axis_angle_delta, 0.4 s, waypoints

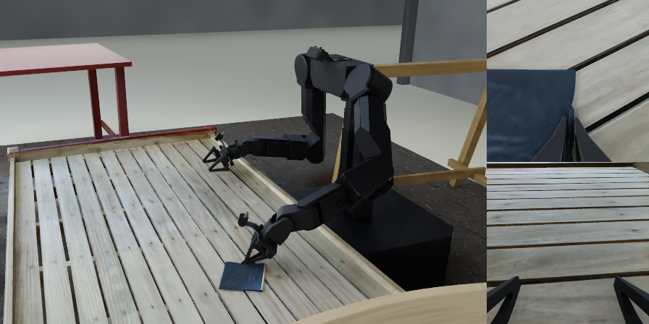R 435 -247 51, 92 -5 -40, -5 -100 1, 99. L 530 455 18, 56 -27 -78, -45 -90 -1, 9. Camera 1004 1679 794, -33 -88 -34, -94 35 0

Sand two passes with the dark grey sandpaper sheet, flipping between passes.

right position: 0.0 0.0 0.0
left position: 0.6 -8.7 0.2; rotation: -0.22 -0.24 -0.94 4.7; gripper: 0.0
